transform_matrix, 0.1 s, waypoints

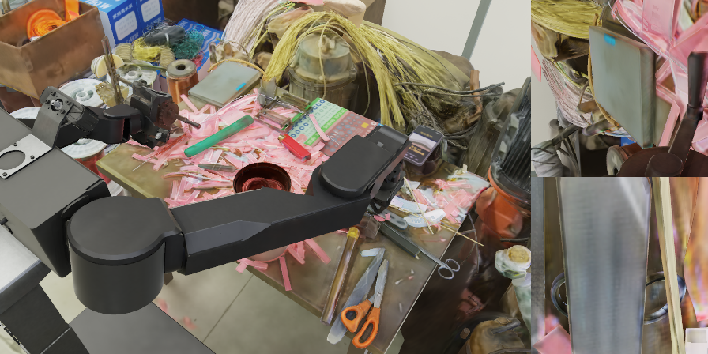R 607 -340 35, 13 -8 -99, 99 1 13, 40. L 436 227 147, 93 -1 -38, -38 1 -93, 99. Camera -156 -570 930, 54 42 -73, 61 -79 0
right matrix: 0.003 0.991 0.134 0.607 0.997 0.008 -0.081 -0.340 -0.082 0.134 -0.988 0.035; gripper: 0.040
left matrix: -0.010 -0.377 0.926 0.436 -1.000 0.007 -0.008 0.227 -0.003 -0.926 -0.377 0.147; gripper: 0.099

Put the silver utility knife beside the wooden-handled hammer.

right matrix: 0.016 0.991 0.130 0.602 0.996 -0.005 -0.087 -0.343 -0.086 0.130 -0.988 0.021; gripper: 0.041
